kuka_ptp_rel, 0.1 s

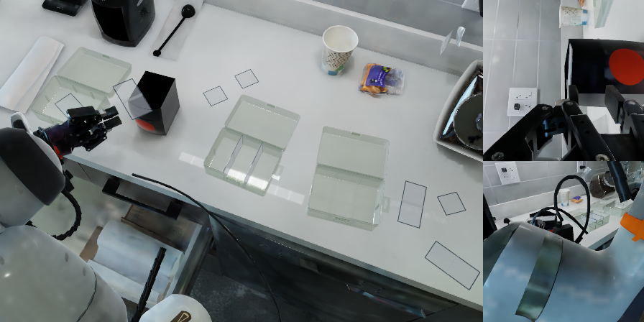R joints 51 31 -2 -118 -77 86 57, 518 191 106, 58 -81 -5, -5 2 -100, 30. Camera -1 -151 962, 45 4 -89, 9 -100 0

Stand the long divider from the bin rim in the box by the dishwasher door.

PTP_REL {A1 -0.08, A2 -0.16, A3 0.04, A4 -0.04, A5 0.11, A6 0.23, A7 -0.10}
GRIP(30.3)
